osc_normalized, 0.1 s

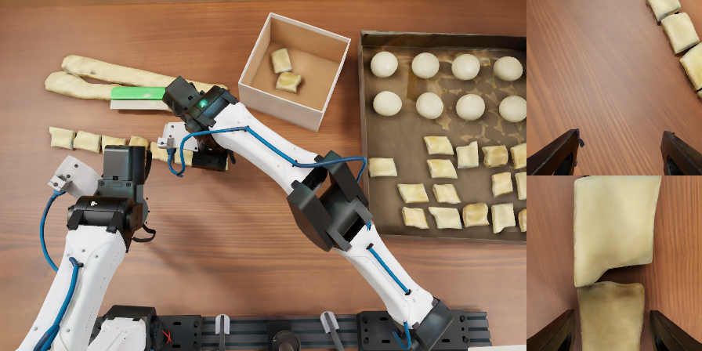R 357 136 23, 2 13 -99, 99 -13 1, 48. L 243 329 126, 32 55 -77, 85 -53 -2, 52. Camera 38 27 919, 29 0 -96, -2 -100 -1

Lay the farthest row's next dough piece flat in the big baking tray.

[0.000, 0.000, 0.000, 0.000, 0.000, 0.000, 0.08, 0.000, 0.000, 0.000, 0.000, 0.000, 0.000, -0.12]
